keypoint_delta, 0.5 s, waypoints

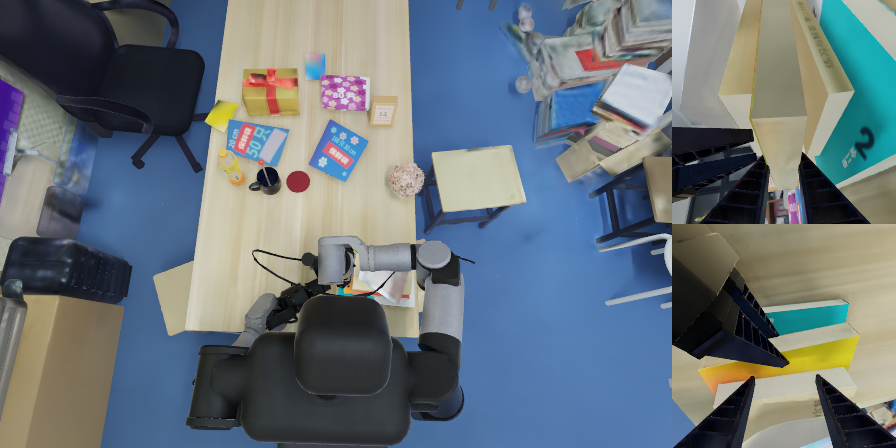R 54 1265 244, 15 98 10, 13 -12 99, 59. L 42 1299 241, 89 10 44, -12 99 0, 26. Camera 1370, 0 95 30, 100 0 0

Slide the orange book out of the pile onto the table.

R500506507497497483499504493 L430500506503474500497527500
